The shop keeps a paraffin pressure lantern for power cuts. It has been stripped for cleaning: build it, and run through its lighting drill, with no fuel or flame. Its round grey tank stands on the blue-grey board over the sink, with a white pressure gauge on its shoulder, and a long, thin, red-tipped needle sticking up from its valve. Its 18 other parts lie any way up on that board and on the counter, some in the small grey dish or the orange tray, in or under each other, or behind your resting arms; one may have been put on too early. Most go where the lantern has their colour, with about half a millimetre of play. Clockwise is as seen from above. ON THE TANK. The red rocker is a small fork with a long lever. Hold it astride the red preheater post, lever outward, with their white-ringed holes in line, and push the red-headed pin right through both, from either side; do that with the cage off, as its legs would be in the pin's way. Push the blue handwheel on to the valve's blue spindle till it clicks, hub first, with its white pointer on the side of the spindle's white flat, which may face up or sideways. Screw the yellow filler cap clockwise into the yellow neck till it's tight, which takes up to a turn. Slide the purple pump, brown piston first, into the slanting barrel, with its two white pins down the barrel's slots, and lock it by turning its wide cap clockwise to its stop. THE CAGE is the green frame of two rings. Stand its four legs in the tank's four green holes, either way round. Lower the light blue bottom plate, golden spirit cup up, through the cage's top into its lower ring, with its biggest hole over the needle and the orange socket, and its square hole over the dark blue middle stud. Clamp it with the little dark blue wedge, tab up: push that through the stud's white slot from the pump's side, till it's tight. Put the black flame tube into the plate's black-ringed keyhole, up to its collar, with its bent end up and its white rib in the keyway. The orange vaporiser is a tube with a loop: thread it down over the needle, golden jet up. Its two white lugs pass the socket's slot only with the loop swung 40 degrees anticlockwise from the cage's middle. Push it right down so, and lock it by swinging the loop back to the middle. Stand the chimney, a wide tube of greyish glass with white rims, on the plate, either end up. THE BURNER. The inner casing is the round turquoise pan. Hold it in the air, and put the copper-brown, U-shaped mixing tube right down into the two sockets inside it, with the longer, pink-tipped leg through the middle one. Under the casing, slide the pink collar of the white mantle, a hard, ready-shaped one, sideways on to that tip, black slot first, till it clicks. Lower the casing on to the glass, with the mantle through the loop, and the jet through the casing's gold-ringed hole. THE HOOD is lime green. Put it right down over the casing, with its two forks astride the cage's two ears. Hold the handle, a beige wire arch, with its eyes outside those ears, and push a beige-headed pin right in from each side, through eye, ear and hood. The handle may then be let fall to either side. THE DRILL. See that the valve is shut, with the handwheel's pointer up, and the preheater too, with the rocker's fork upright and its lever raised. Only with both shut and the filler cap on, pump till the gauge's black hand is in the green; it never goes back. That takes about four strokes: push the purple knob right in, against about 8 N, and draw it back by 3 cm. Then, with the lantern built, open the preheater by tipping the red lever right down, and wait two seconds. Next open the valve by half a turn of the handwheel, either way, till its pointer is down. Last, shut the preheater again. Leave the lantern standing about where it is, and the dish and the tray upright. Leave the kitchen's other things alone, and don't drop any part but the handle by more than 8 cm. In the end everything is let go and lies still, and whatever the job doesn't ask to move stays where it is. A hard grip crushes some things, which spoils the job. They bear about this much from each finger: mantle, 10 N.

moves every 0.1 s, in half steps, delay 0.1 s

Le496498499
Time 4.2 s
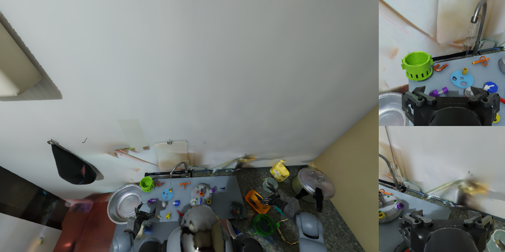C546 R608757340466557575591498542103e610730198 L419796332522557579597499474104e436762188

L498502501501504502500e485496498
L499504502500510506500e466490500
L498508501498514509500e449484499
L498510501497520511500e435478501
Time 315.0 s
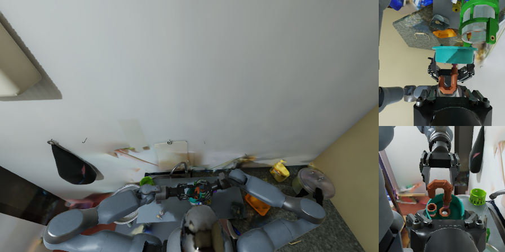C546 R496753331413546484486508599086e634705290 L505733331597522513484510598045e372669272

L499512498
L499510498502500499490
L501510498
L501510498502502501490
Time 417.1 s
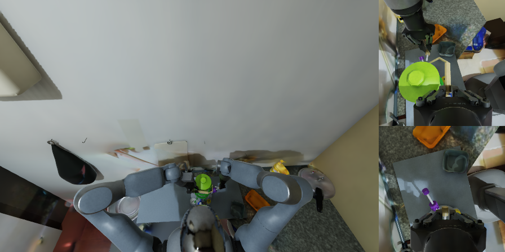C546 R545770348501600499478499402015e576630293 L507750335551586499483509402014e401644292

R489496505500494500490
R489496505
R489496503500494500490
R490496503500494500490
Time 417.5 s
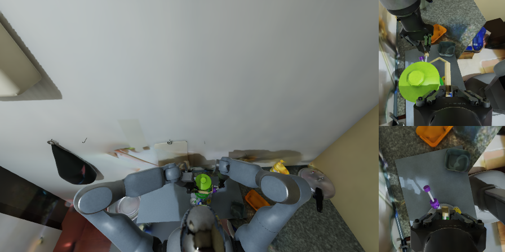C546 R544768349501600499481499402015e575630293 L507750335551586499483509402014e401644292

R494498502
hold
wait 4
R500500500501500502490 L500500500500498500490
R499500498502500506490
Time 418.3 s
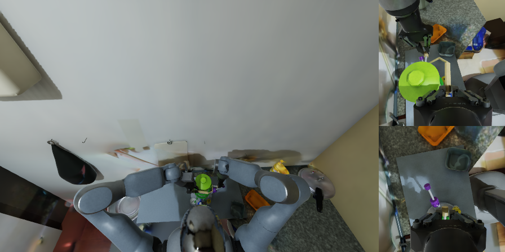C546 R542768349501600499483499401015e574630293 L507750336551586499483509402014e401644292

R496500499
R494498500
R490498501
R489500503
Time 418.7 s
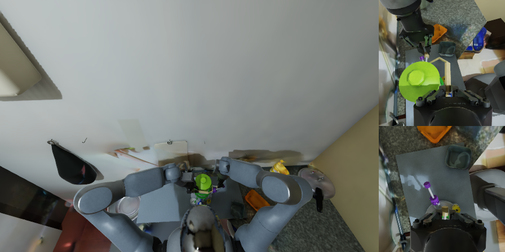C546 R541768349498600500484499401015e575630293 L507751336551586499483509402014e401644292

R489500503
R487500504
R484500503
R482498503
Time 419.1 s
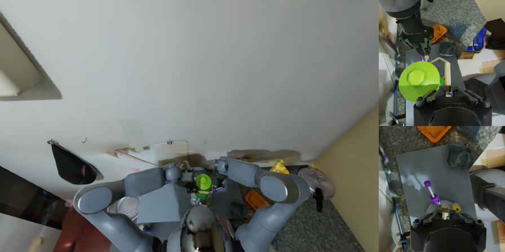C546 R539768349499600500483499401015e574630294 L507751335551586499484509402014e401644292

R484498503
R480498504
R482500503e507506508
R478498504e507506508
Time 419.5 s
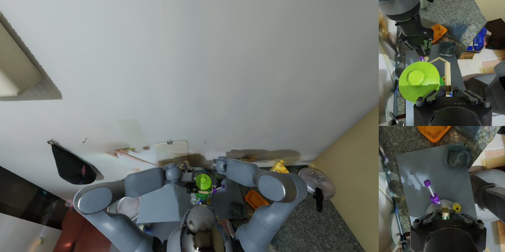C546 R539768349501600499483499402015e573630295 L507751336551586499484509402014e401644292

R474498504
R474498504
R472496504
R468496505
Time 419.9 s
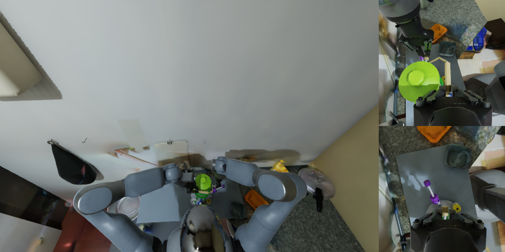C546 R539769349501600499482499402015e573630295 L507751336551586499484509402014e401644292

R468494505500498506490
R478496504
R480496504
R482496503
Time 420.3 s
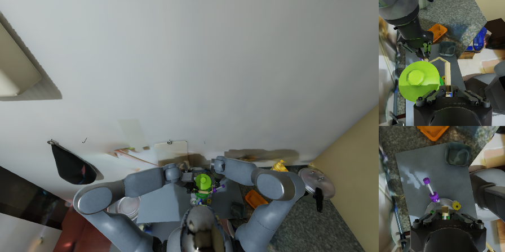C546 R537768350501600499482499402016e572630296 L507751336551586499484509402014e401644292

R482496503
R482496503
R482496503
R482496503
R482496503
R482496503
R482496503
R482496503
R482496503
R482496503
R490496501
R498494501
R500494500
R498494501
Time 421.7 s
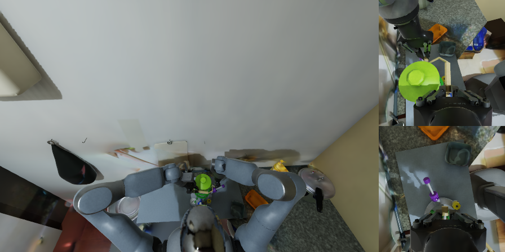C546 R537768350500600499483499401015e573630296 L507751336551586499484509402014e401644292

R498496501
R494496502
R492496502
R490496501
R488496502
R487498504
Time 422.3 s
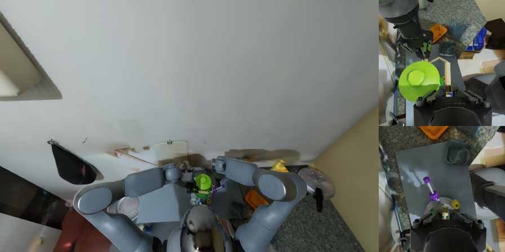C546 R537768350499600499483499401015e573630296 L507751336551586499484509402014e401644292

R484498503
R482498503
R486498502
R490498501
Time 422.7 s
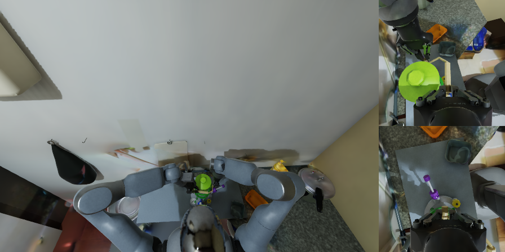C546 R535768350499600499483499401015e572630296 L507750335551586499484509402014e401644292

R492498502
R492498502
R492498500
R494498500
R494498502
R494498502
R494498500
R494498500
R494498502
R494498500
R496498499
R496498499
R496498499
R498500501
R501500502
R500500500500500500517 L500500500500500500521
R498500501500500500517 L500500500500500500521
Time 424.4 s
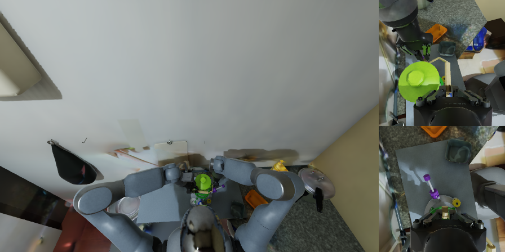C546 R534768350499600499483499401016e572630296 L507751335551586499484509402015e401644292

R502502501500500500514 L500500500500500500517
R510504499499500498505 L500500500500500500506
R510504499
R508504498
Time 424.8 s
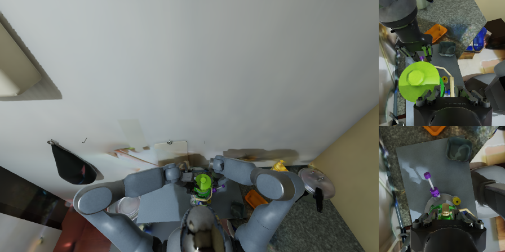C546 R533767351498600499484499401032e572630296 L507750335551586499484509402033e401644292

R506502498
R506502498
R527494494 L488478502
R552486491 L475458501
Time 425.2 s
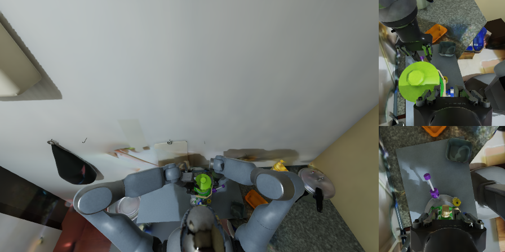C546 R536768350499600499484499401032e574631295 L507750334551586498483508402034e400644290

R562490498500502506500 L456448513498502501500
R562500504496502514500 L443454519492504500500
R550516512492502521508 L439474533485506500494e470528505
R534524523493502525508 L435492540484508501494e477534528
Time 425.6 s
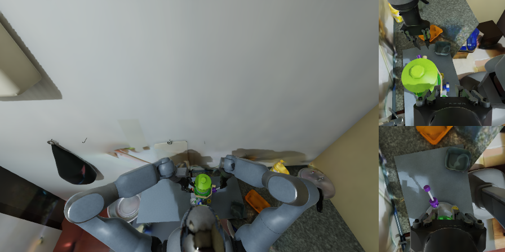C546 R548768350490599496484494401034e584633293 L496741337550586490478502402032e396646287

R526526524492502523506 L443502538483506499495
R526524524492502521500 L454522541487502500500
R527526527490502524500 L459542544492500500500
R529526527490502524500 L462548539492500500500e491536540
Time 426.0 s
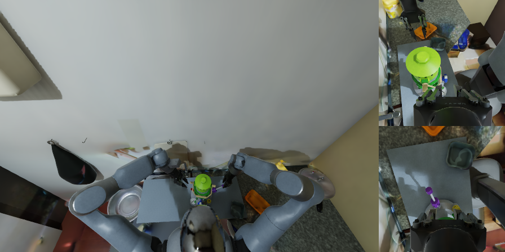C546 R552772354475596490485486402040e594640297 L487744343550585481475493403028e393651293

R531528528492504523500 L475554535e489542539
R531528528493504525500 L487562533498496499500
R533528526492502523500 L492564528
R531528528492502523500 L499566523502496499500
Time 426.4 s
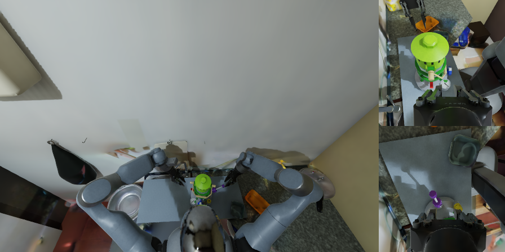C546 R558779358456588483488476404040e604653304 L483757351550584479476491403028e392659301

R530526531492502523500 L510570520506494498500
R532526530492502523500 L512568513504494501500e489540526
R521532527494502521500 L512570507504494501500e490546528
R513538521495502518500 L517566509506494498500
